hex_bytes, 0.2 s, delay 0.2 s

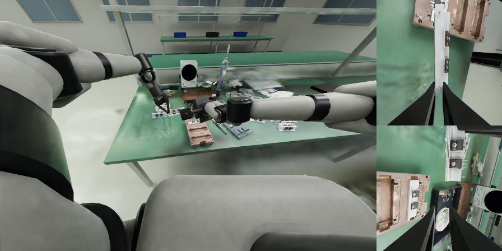R 31 322 410, -42 64 64, -25 -76 60, 18. L -109 349 444, 43 84 -32, 31 -47 -83, 9. Base. Camera 475, 0 72 70, 100 0 0

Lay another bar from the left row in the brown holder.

80E7C48547F780E7FBC788358498117C48127BFFFF800800800
